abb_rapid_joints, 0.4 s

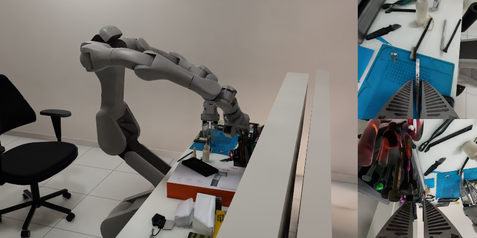R joints 14 -17 -141 -46 -86 -1 -55, 674 14 168, 13 70 -71, -98 20 2, 23. L joints 48 67 51 -115 -17 49 -57, 457 195 20, 9 -36 -93, -97 -25 0, 18. Camera 964 -1665 852, -32 88 -34, 94 34 0
T_ROB_R: MoveAbsJ [14.1,-16.8,-140.6,-45.9,-85.7,-0.5,-54.6], vmax, fine, tool0;
T_ROB_R: g_MoveTo 23.4;
T_ROB_L: MoveAbsJ [47.5,67.1,51.5,-115.4,-16.7,48.7,-57.4], vmax, fine, tool0;
T_ROB_L: g_MoveTo 18.1;

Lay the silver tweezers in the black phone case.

T_ROB_R: g_MoveTo 24.5;
T_ROB_L: MoveAbsJ [47.5,67.1,51.5,-115.3,-16.7,48.4,-57.4], vmax, fine, tool0;
T_ROB_L: g_MoveTo 6.4;
